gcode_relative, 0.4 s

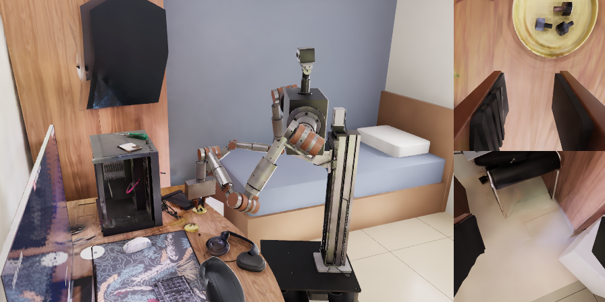R 660 -452 -55, 74 2 -67, 1 -100 -2, 72. L 584 239 61, 6 -11 -99, -86 -51 1, 27. Base. Camera 365 1987 988, 5 -94 -34, -100 -5 0

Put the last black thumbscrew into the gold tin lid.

T2 G91 G1 X-7.9 Y104.7 Z-1.8 A-1.7 B-1.2 C-10.3 S25.2
